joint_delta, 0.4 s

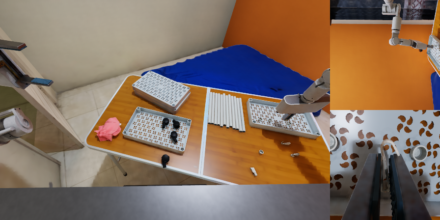R joints -31 34 39 -74 56 90 15, 494 -635 67, 16 -23 -96, -11 -97 21, 6. L joints -142 -72 71 -83 -117 119 125, 376 326 462, -22 -98 -1, 0 1 -100, 94. Torso joints 97. Base. Camera 61 0 668, 64 -1 -77, -1 -100 0

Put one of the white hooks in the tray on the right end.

R491501499503497487501495 L500500500500500500500501 B500500500
